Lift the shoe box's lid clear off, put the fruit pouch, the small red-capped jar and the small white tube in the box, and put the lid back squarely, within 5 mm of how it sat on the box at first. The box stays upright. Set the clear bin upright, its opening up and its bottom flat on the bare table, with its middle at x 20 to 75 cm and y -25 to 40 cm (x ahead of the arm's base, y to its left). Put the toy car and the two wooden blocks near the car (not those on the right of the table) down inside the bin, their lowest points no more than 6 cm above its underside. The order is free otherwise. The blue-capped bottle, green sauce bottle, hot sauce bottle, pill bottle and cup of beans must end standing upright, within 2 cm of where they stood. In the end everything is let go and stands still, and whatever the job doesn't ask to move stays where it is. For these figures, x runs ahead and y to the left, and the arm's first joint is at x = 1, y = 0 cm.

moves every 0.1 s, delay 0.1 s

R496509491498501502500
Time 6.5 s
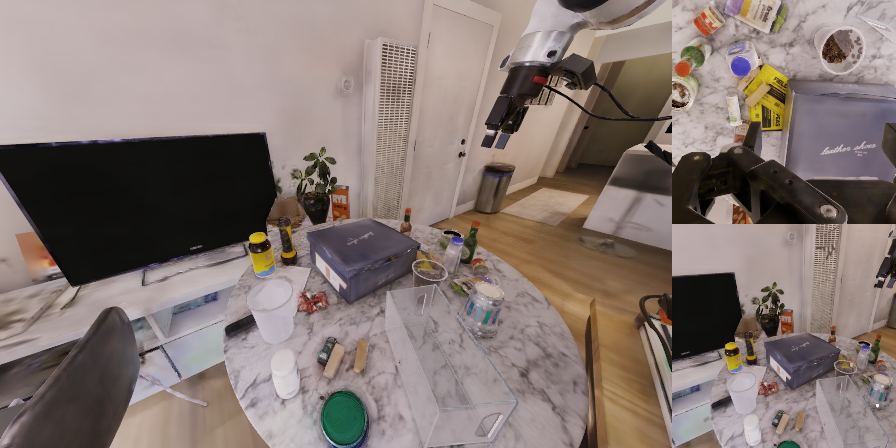C527 R598521389482598504421488440088e662444279

R492517483496503504500
R484532467492505507492
R477542456490507510492
R473549446488509512490
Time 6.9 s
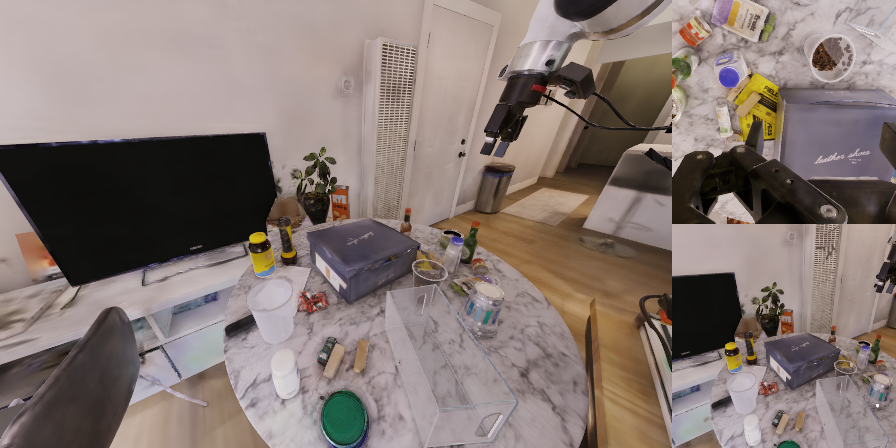C527 R595529383478598497420480444080e662444279

R472551441488510513495
R472552439488511514491
R473551438488511514500
R474551438488512514491
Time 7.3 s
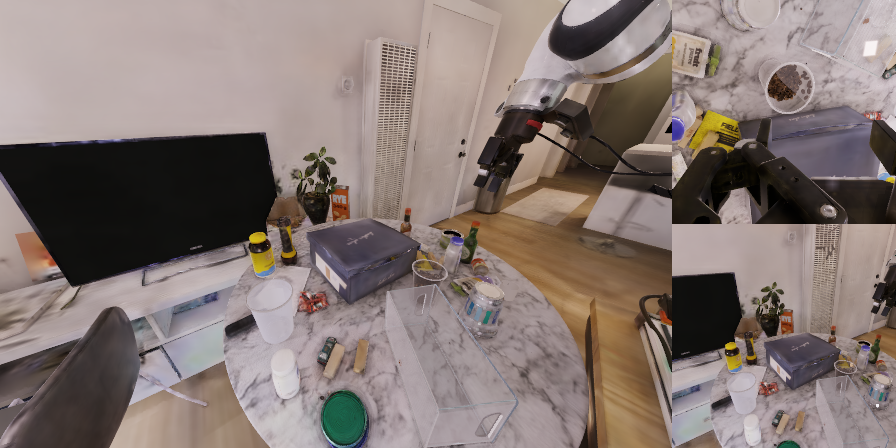C527 R586546367466593486419463454071e664444278

R474550438487511514495
R475550439487511514492
R475550441488510514495
R476551443488510513491
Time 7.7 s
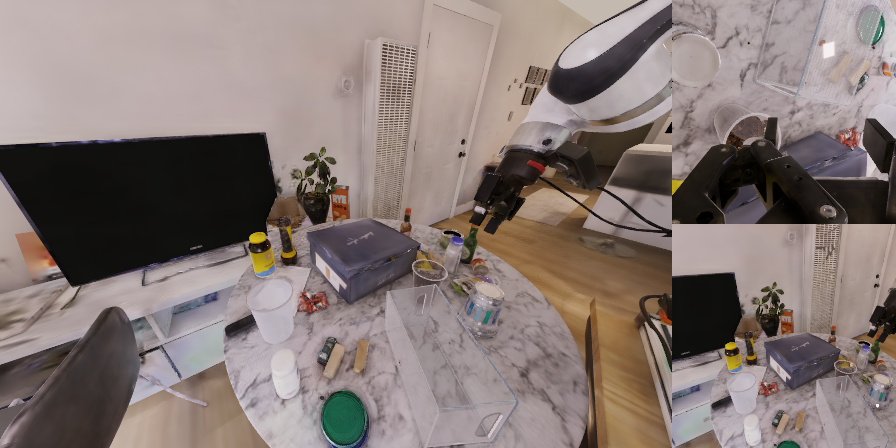C527 R578561348452584477421447471061e665444280

R476553444488509513495
R477554448489509512493
R478554451489508511500
R483547462492507507500
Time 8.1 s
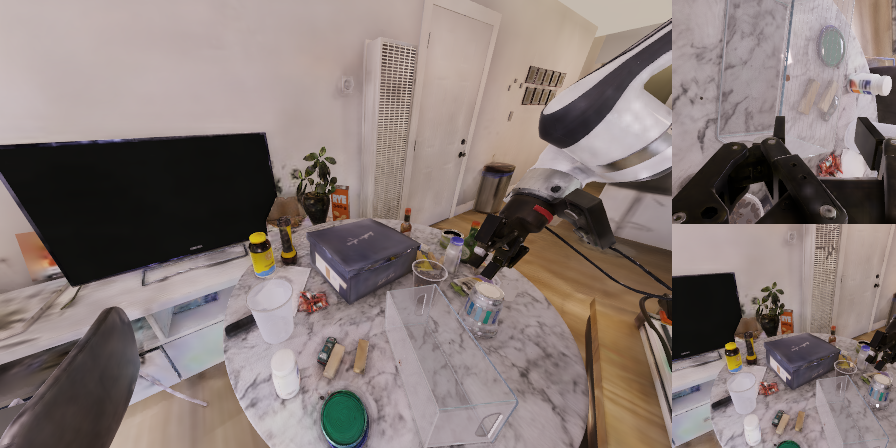C527 R569576330437572471428432487053e660444286

R487540472494505505500
R492526487497503503500
R495513495
R495503502
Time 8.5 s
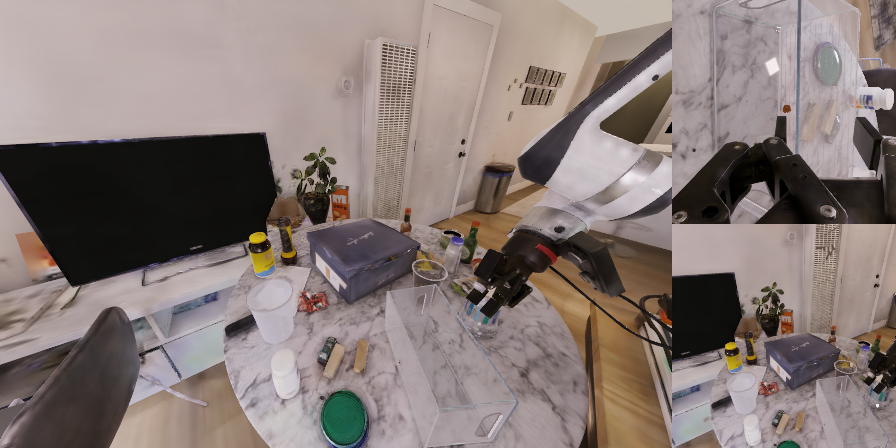C527 R568587322434569470429430494053e651444292

R494497504
R494495504
R494496503
R496497502
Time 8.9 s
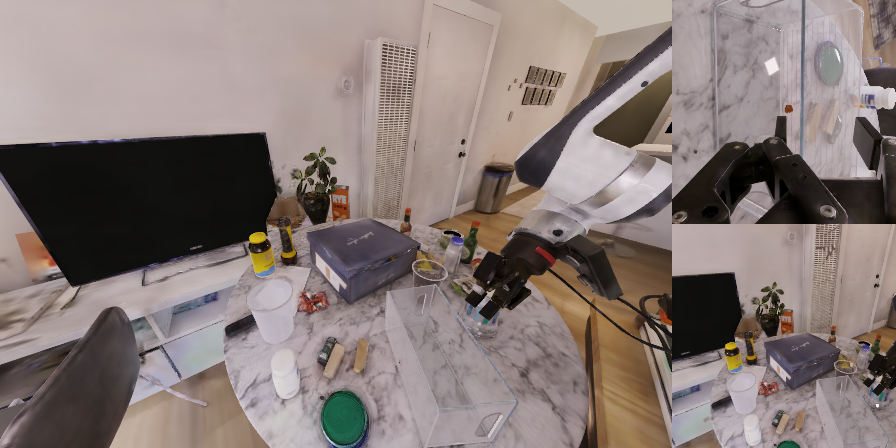C527 R567586323433568470430429494053e649444292

R497499501
R499500500
hold
hold
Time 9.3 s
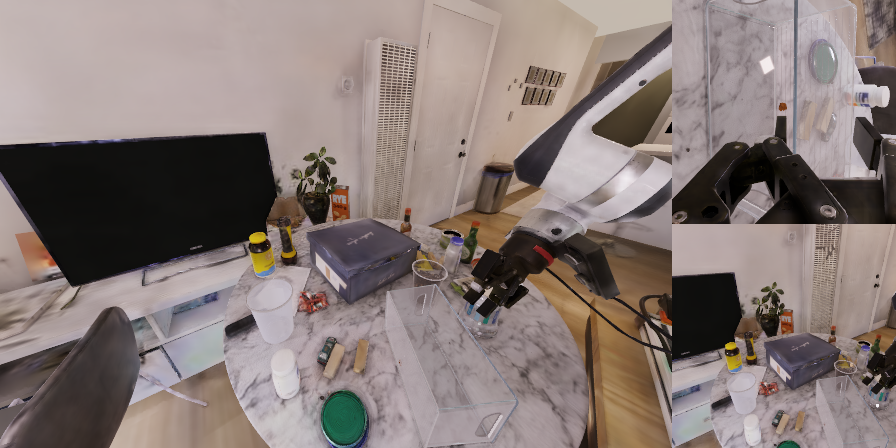C527 R566586323432567470431428494053e649444293

hold
R494507497
R488514494
R484519491
R482524490
R482525491
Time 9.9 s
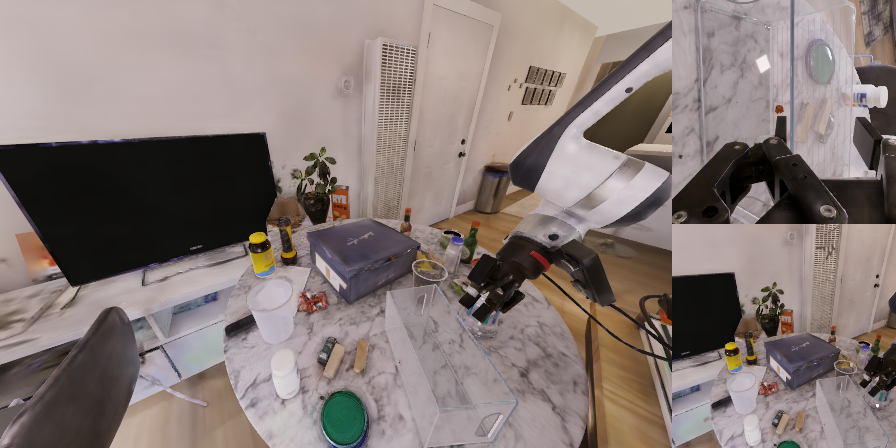C527 R562589321431566471432427495053e644445294

R483524492
R484522493
R485520493
R489514495
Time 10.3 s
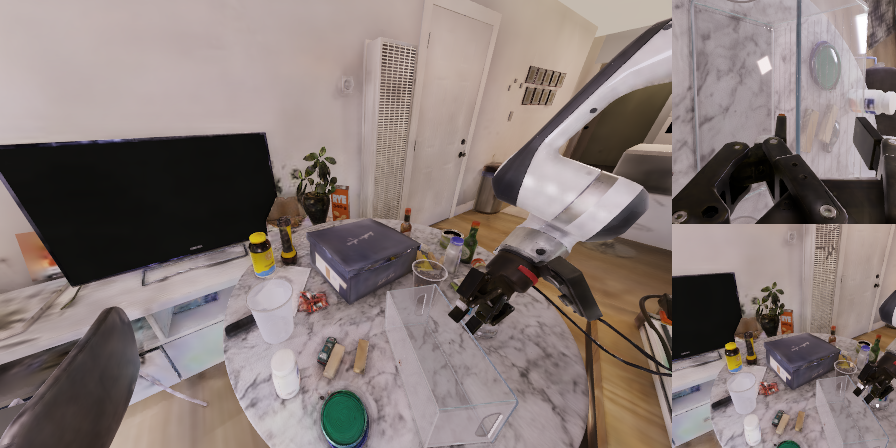C527 R557594319432567470432427494053e634447296

R494509497
R497505498
R499502499
R490496498500501499479
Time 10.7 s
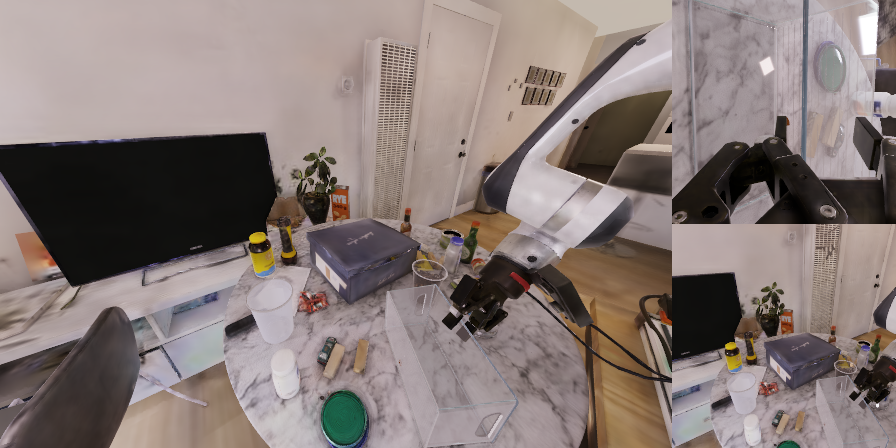C527 R556597319432567470431428494053e630448297

R481492496500501499479
R472488496500500499466
R468487496500501498476
R466487497500501497472
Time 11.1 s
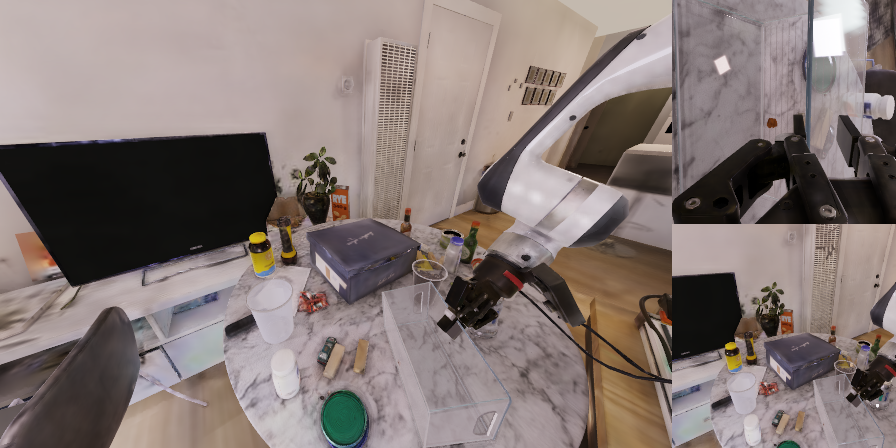C527 R549593318431565470433426493022e629448296

R467489497500502496480
R472494497500502494484
R500500500500500500500
R500500500500500500504
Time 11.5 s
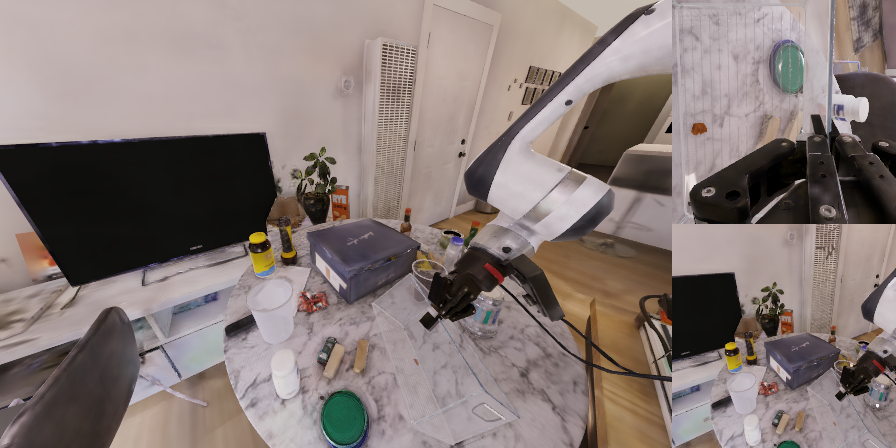C527 R539589317430564469434425492004e629448295

R503500501
R503500501
R503500501
R503500501
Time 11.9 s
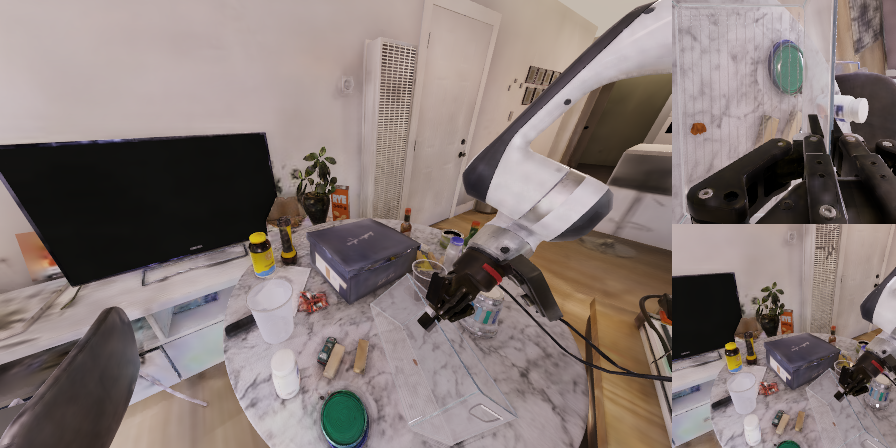C527 R539589317430564469435425492008e628448294

R503499501500500498500
R503498501500500495500
R502497501500500493500
R502496501501500491500
R501493501501500492491
R501491501501501494491
R502485498502498493495
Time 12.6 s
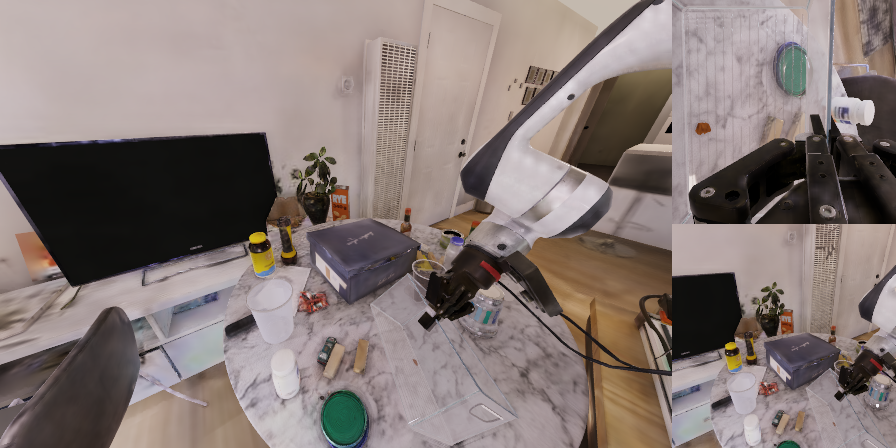C527 R540589317433567468432428491005e629448294

R502477495502495493500
R503479487505487488500
R503480480507480484500
R503485475509475481496
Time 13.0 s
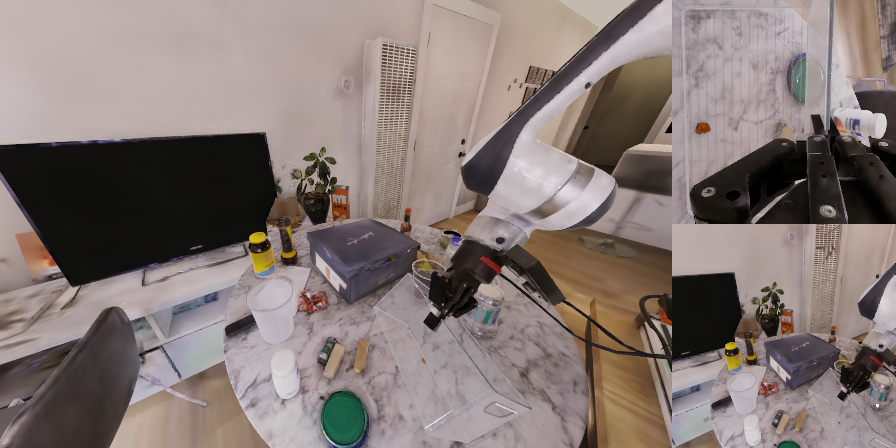C527 R543588314446575462426436480004e631447293

R502490474510473480496
R503496475512473480496
R504500476512473481496
R508506476514473481496
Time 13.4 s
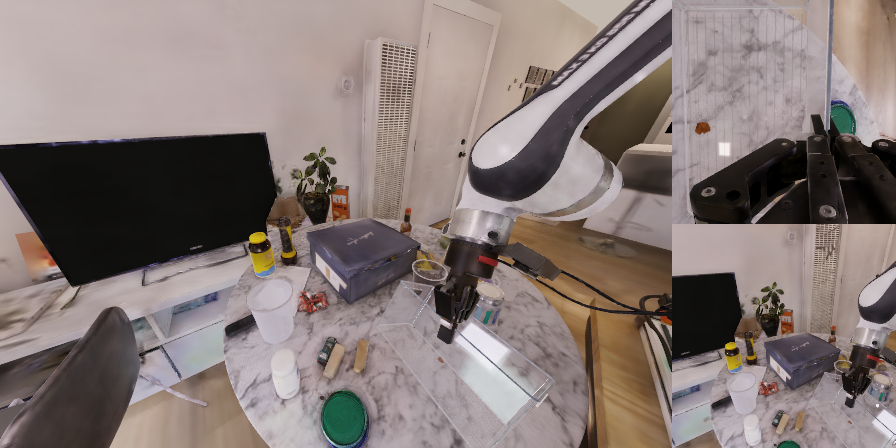C527 R547588307476588458425456451004e632447291

R510512478515473481496
R513519481518473482496
R515524482519474483496
R516526483520474484496
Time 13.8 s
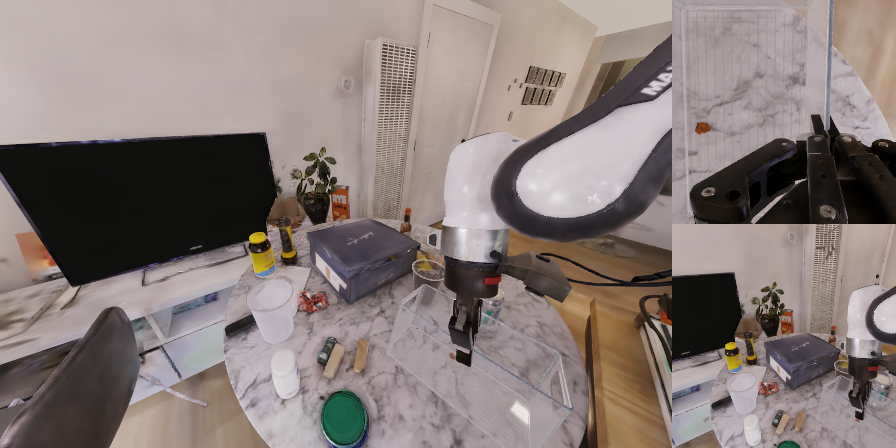C527 R554594301504595470438479424004e628448289

R515527484521475485496
R507525489516482490496
R499524493512489494496
R491519498507495498496
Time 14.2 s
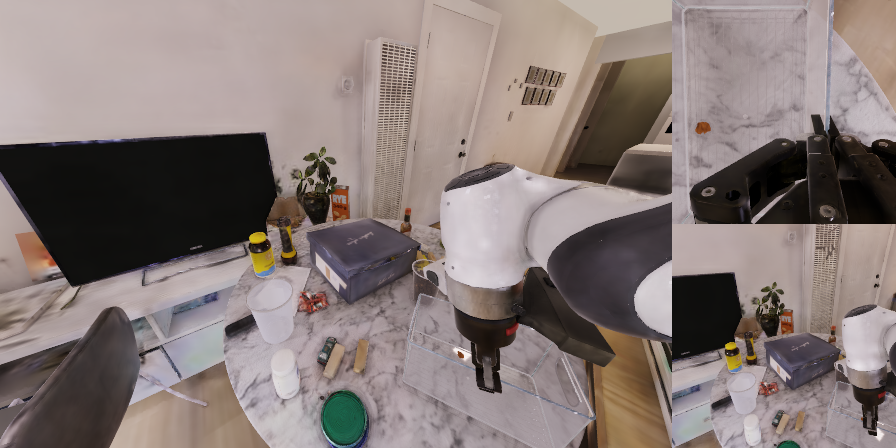C527 R561603296523596488456499410004e621450287

R488516502505498501496
R486508502504500502496
R486502501504500502496
R487498500503500502496
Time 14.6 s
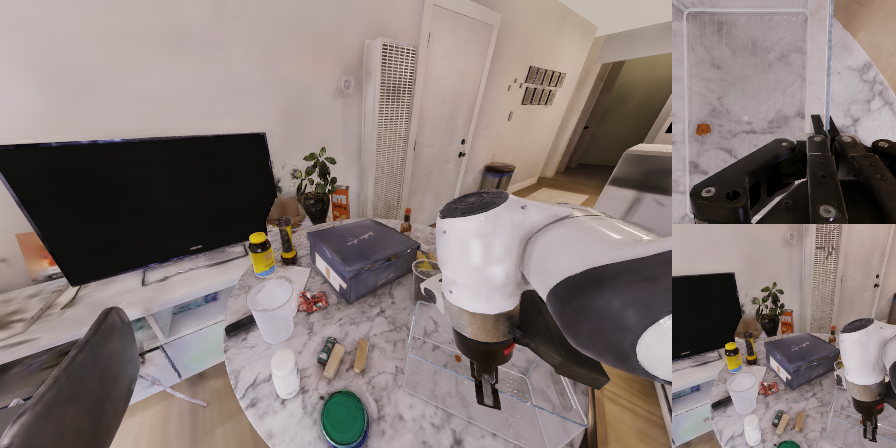C527 R561608297525596490457502410004e617452287

R487497499503500503496
R488497499503500503496
R488497499503500503496
R489497499503500502496
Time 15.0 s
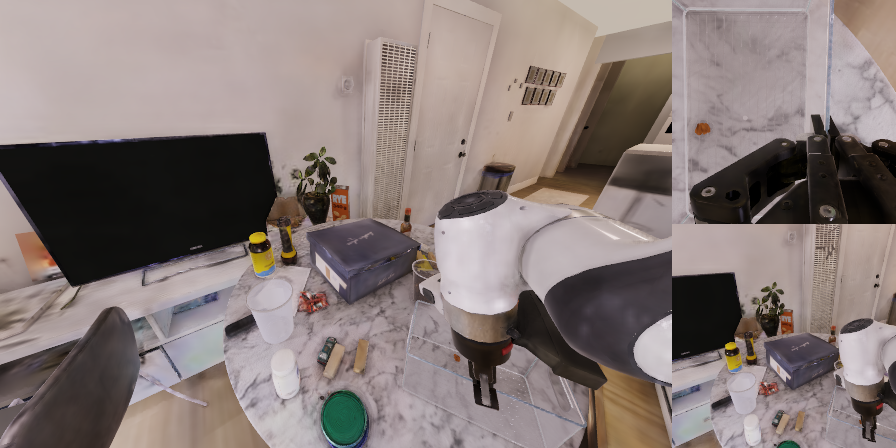C527 R560608297525596490457502410004e616452287

R492498498
R495498498
hold
hold
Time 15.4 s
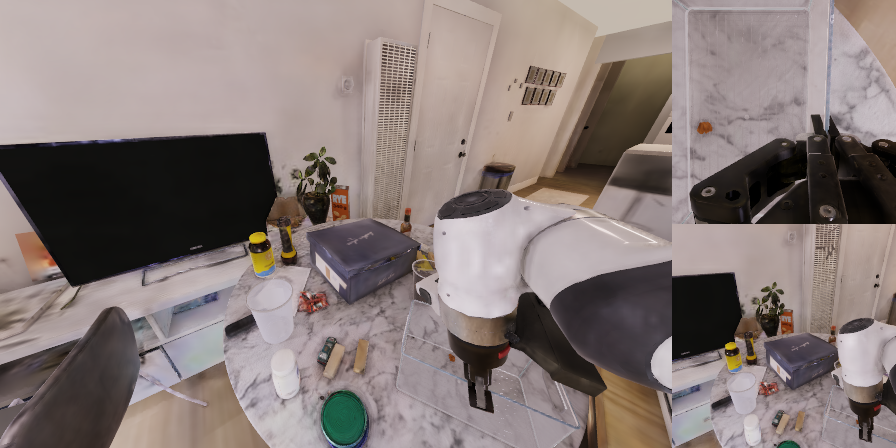C527 R558607296523597493457503410004e616452287

hold
hold
R502501502499500499531
R501502503497500499531
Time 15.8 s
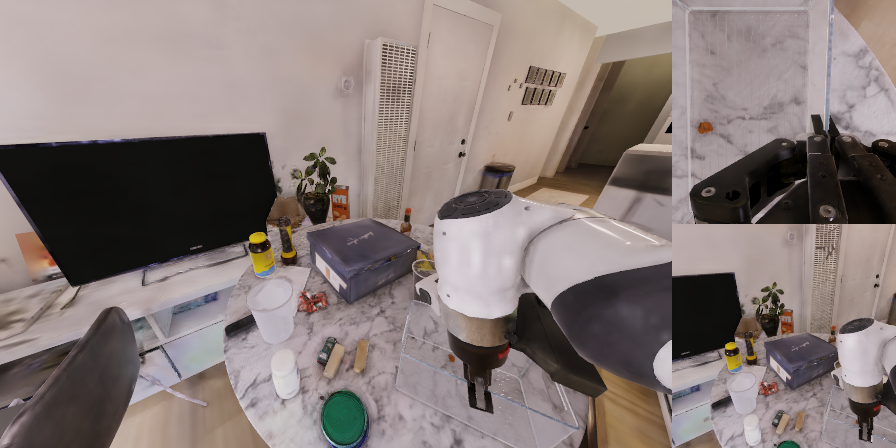C527 R558607296523597493457503410006e616452287

R499492504497500499528
R497482505497500499519
R498469504497500498510
R499459504497500498500
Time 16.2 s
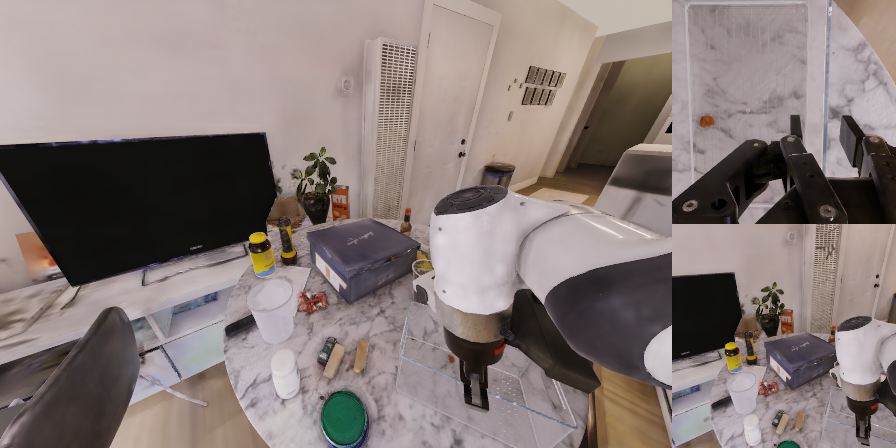C527 R555605297523597492457503410035e618452287

R497443508499505499500
R495431513500510500500
R483444527503525501506
R472461538505537503506
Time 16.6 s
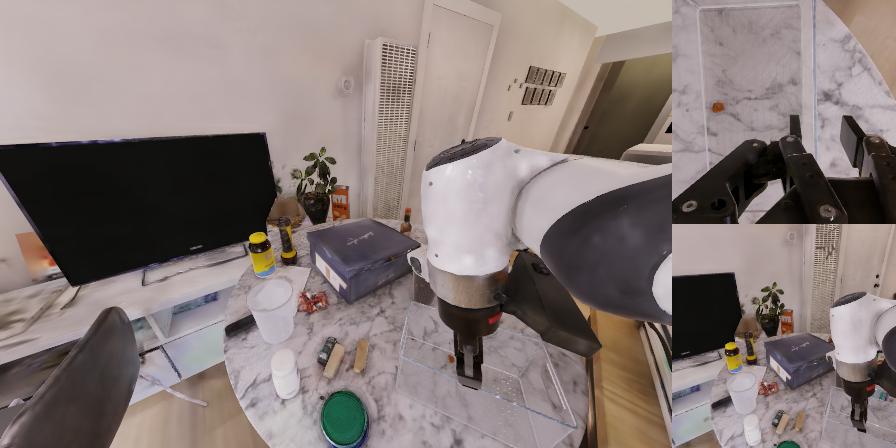C527 R550589300520597491448503415037e624449287

R464481547506545503507
R460496549506549502500
R455504549506550502507
R449508548506551503500
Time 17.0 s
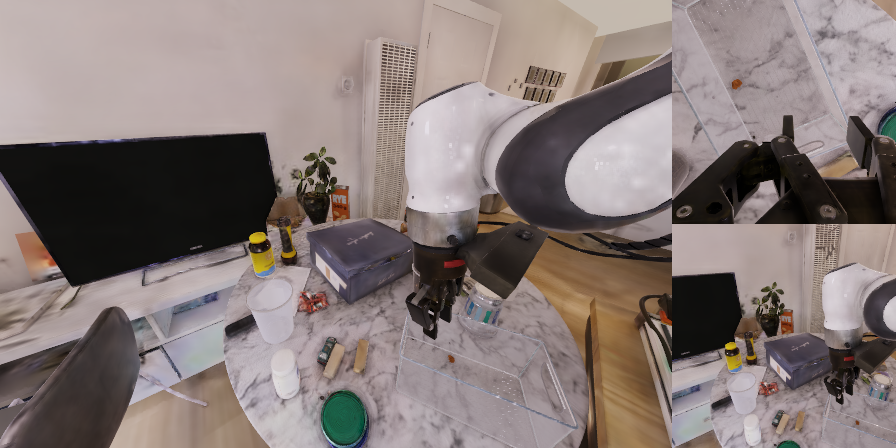C527 R541582313512599492418505443045e626448289

R446513548506552504507
R445516549506552504500
R449535546506549504507
R452552543506545504500
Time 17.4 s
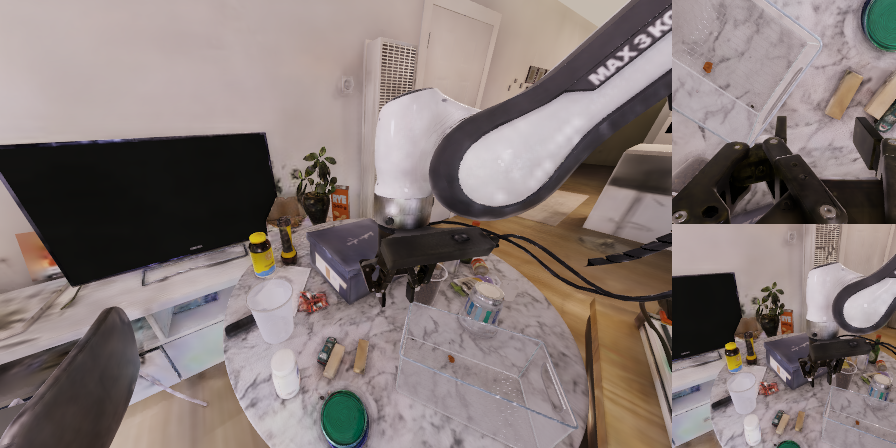C527 R524583329502600497400502498053e615454292

R466574530503532502500
R477589519501520501500
R487583510500510500500
R493570506499505500500
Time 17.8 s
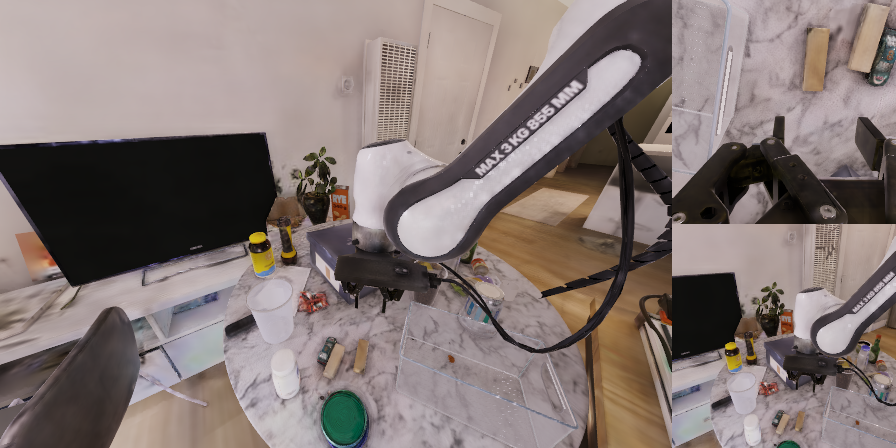C527 R517604336500600501403500524056e601464294

R495544503
R495522502
R496507502
R498501501
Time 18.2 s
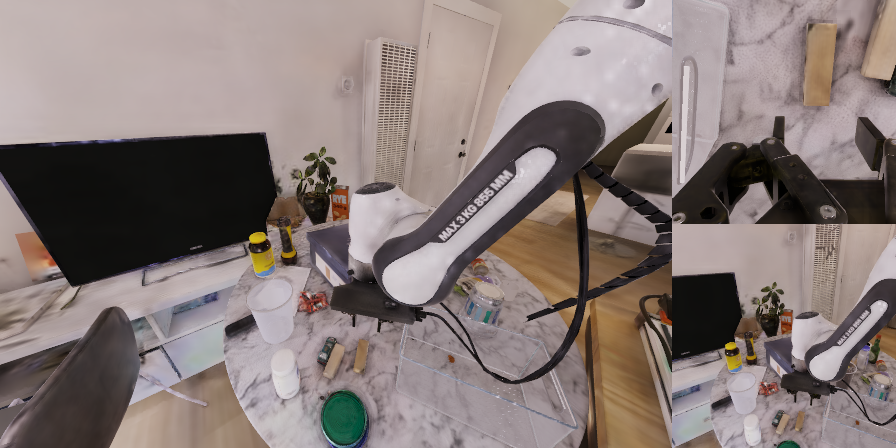C527 R516614337501600502403500526056e593471295

hold
R502503499
R502503499
R502503500
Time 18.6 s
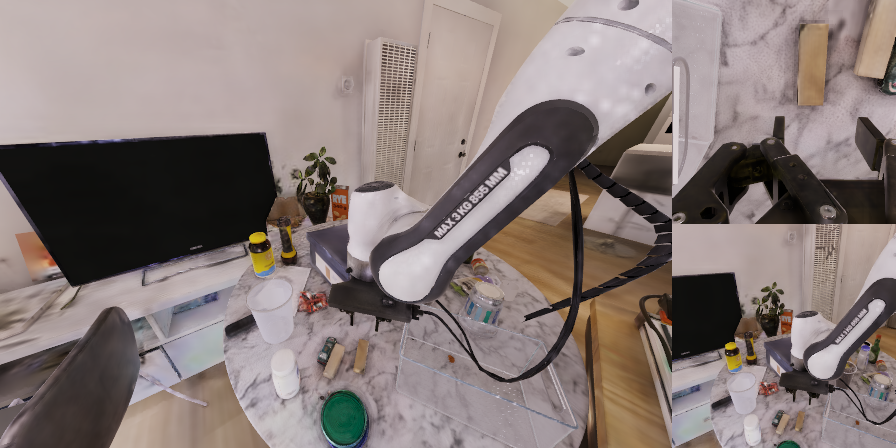C527 R515614337500600501404499528056e593471295

R502502499
R502502499
R502502499
R502501499
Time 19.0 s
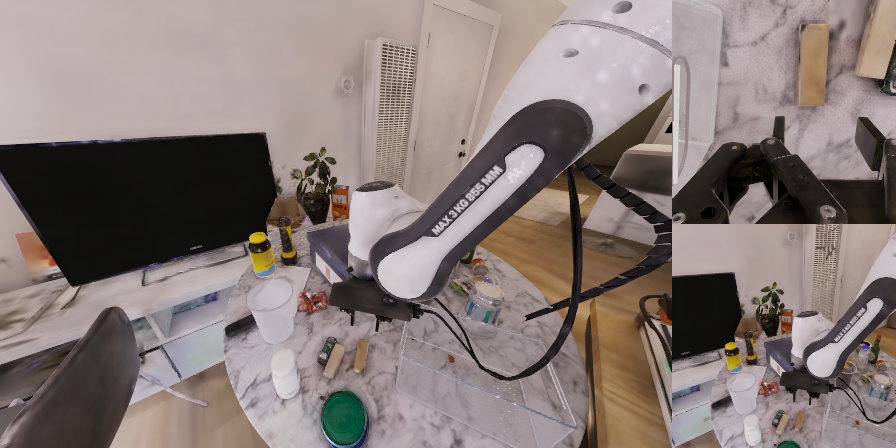C527 R515614337499600500404499527056e593471296

hold
hold
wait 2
R499510496500500499492
R498520493500500499492
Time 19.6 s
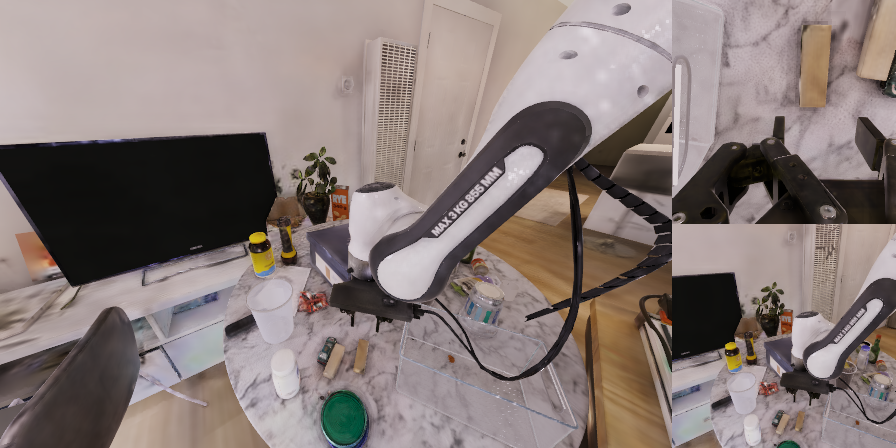C527 R515615336500600500404500527053e593472296

R498533493500500499494
R496541496
R493541501
R491538504
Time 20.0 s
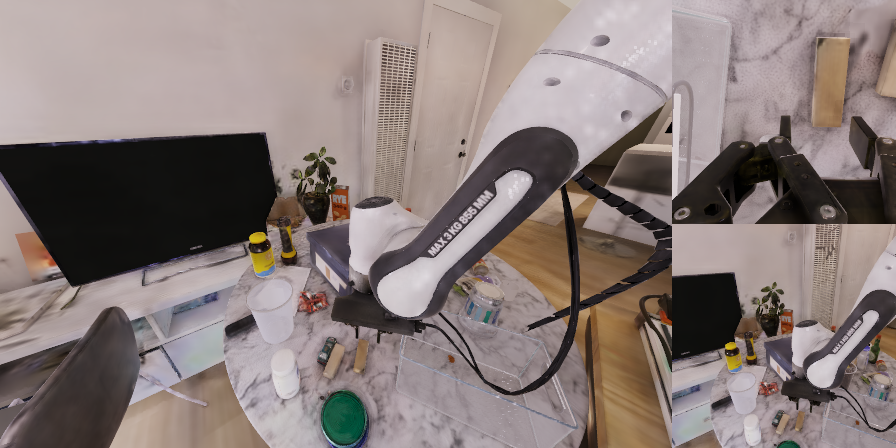C527 R517623334502600498404502526047e590475296

R491525506
R490514506502500503500
R493509505
R495509504
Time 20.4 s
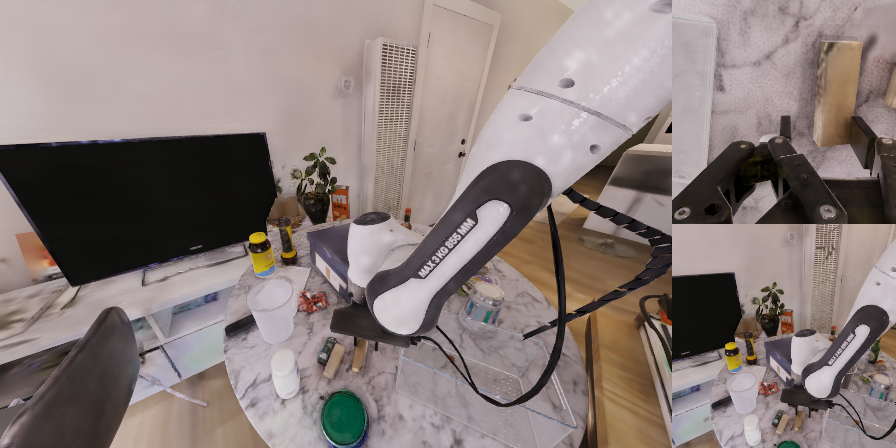C527 R516628334501600499404501526047e587480297

R496508504501500501460
R497509504501500501460
R499508503500500500460
R503509502500500499466
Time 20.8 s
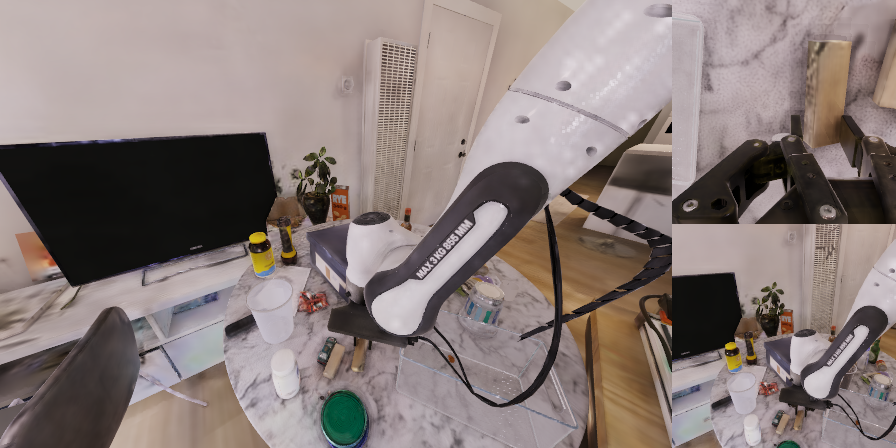C527 R514628335499600500404499526029e587480297

R506509501500500499475
R505509500500500499475
R505509500500500499476
R506509500
R506499500
R506490500
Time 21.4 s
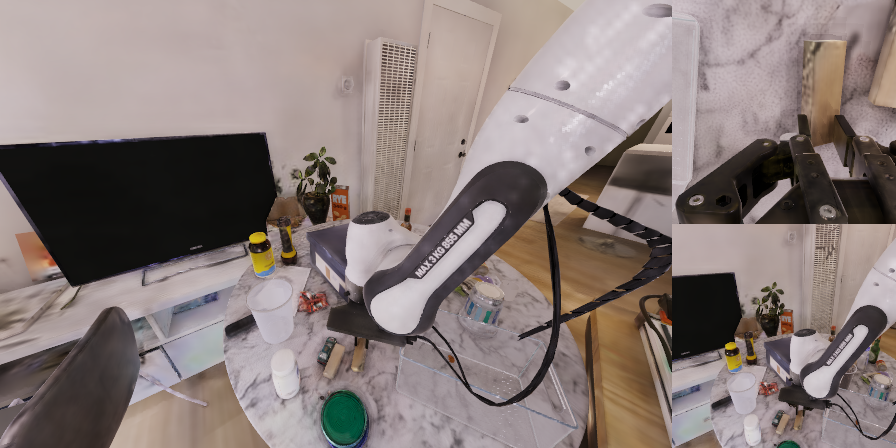C527 R513628335499600500404499527023e587480297

R506468500
R507448500500500498479
R514427497500501499486
R521410494501501499495
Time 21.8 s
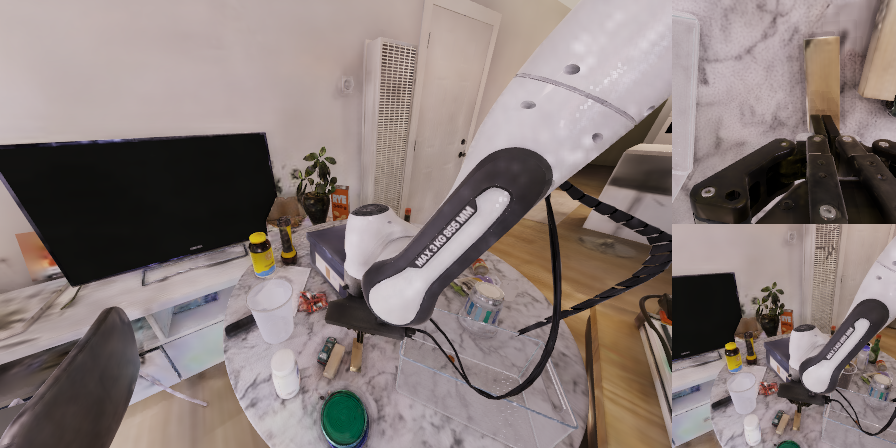C527 R512621336498600500404499527000e591475296

R543410485501504501500
R563418478502507502500
R583435471502509503500
R594448466502511505500
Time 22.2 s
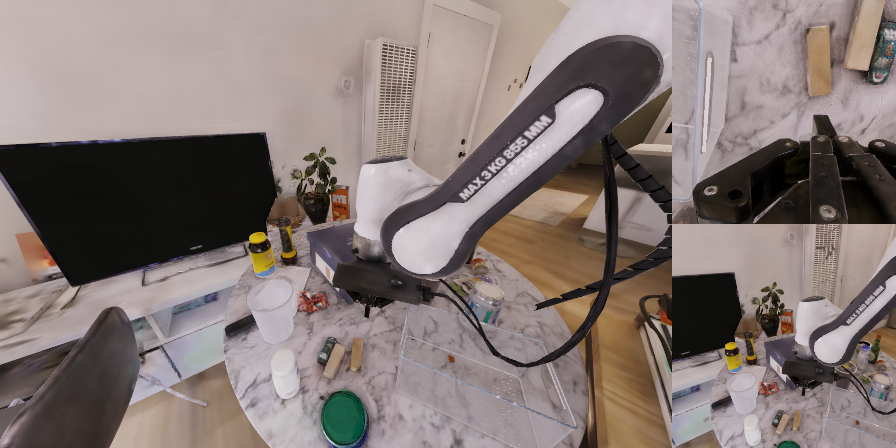C527 R521599335497600502405496530000e606461293

R597465464503512507500
R598477462502512509500
R580509465501510508500
R561537469500507507500
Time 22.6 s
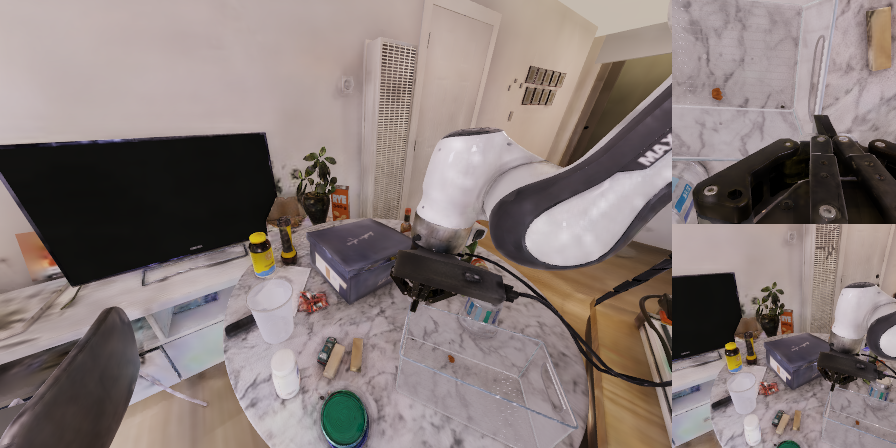C527 R546593329492599506408490539000e622450291

R537560478500505505500
R518576487501503503500
R506574496
R501569502
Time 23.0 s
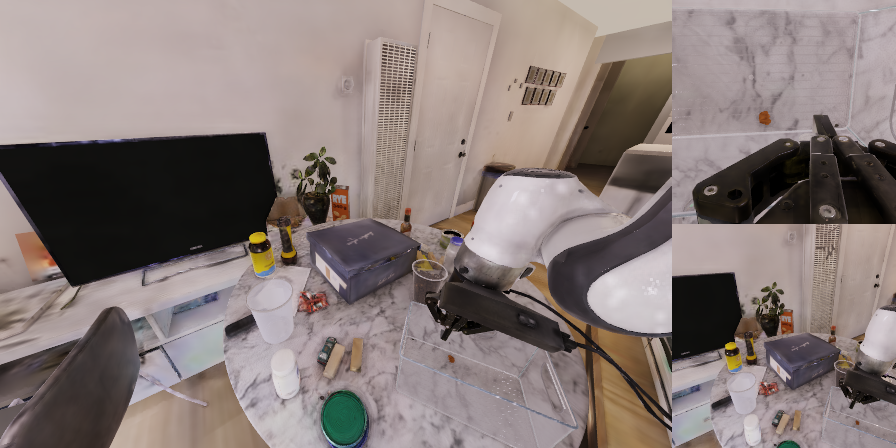C527 R556608322487599505411486543000e620452292

R497552504
R493537505
R492525505
R492519503
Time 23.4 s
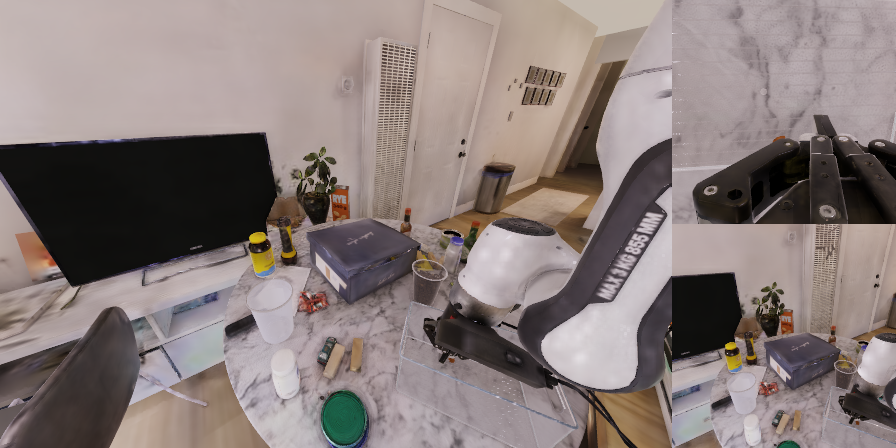C527 R557626323489599506411487543000e603463300

R493511502
R494505502
R495500502
R495496502
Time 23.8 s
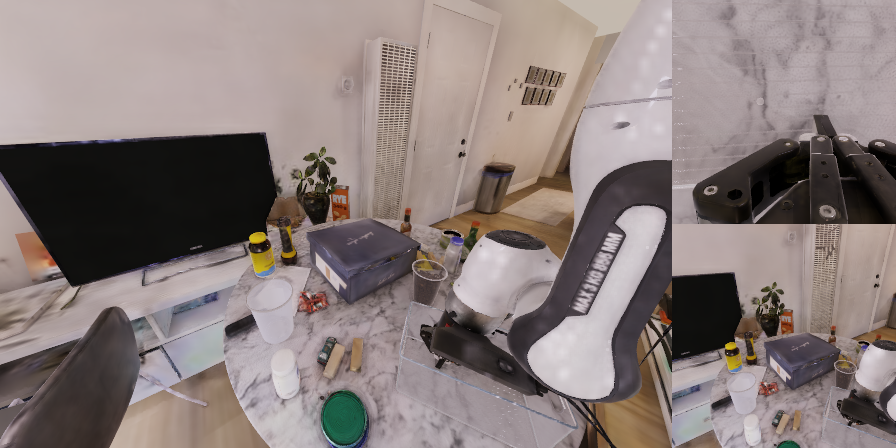C527 R556630323489599506411487543000e600467302

R496495502
R497495502
R499496501
R500497501
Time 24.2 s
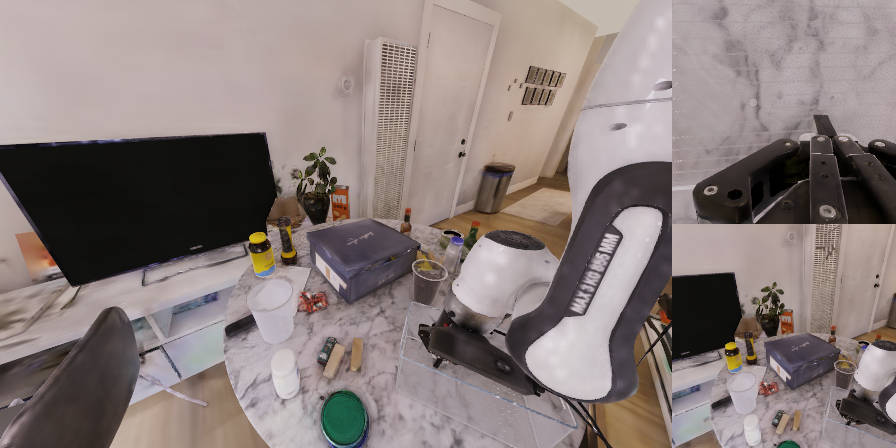C527 R555629323487599506411486543000e600467303

R500497500
R500497500
R500497499
R501498499
R502499499
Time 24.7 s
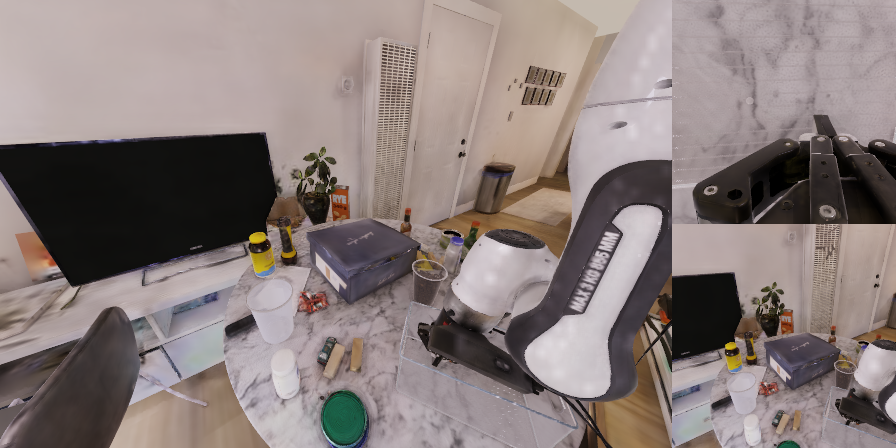C527 R555629324487599507411485543000e600467303

R502499499
R503500499
R503500499
R503500499
R502500499
hold
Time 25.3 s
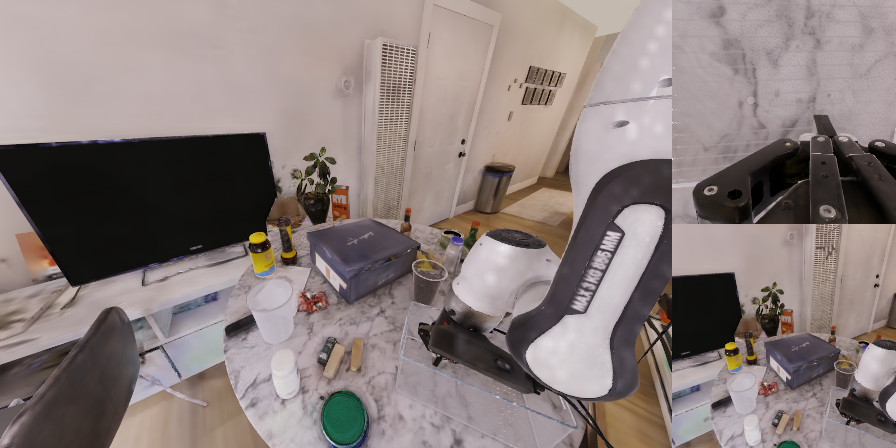C527 R555629323487599507411486543000e601466302

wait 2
R500488500
R500477500
R500460499
R501446499
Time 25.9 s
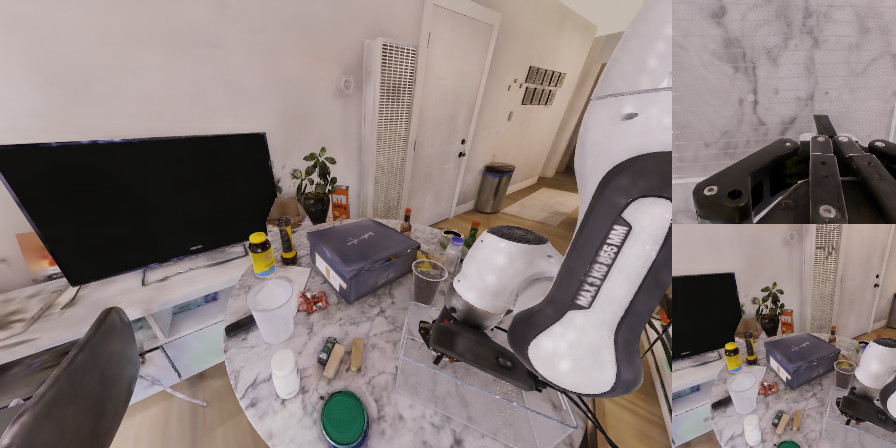C527 R555625324487599506411486543000e604463300

R497430498499499499500
R492419496
R473423499498496498515
R457433503497494497515
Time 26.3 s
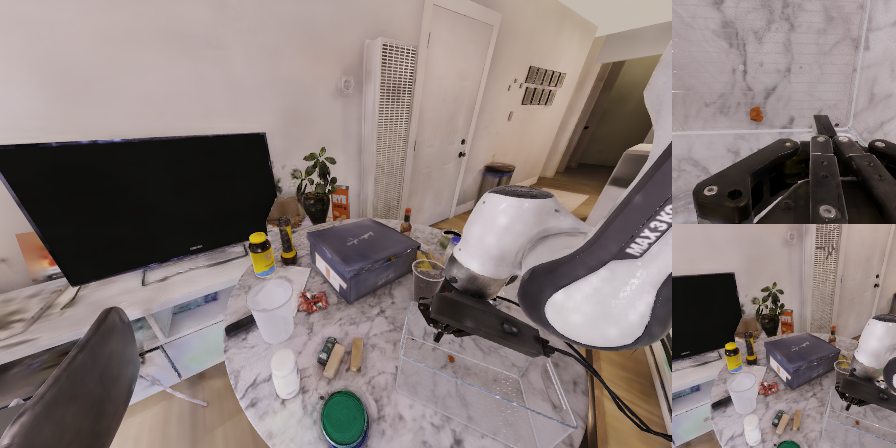C527 R552606326489599506409487539003e616453291

R441449512497492495527
R428462522498490494518
R418475529500488492533
R413485532501486491525
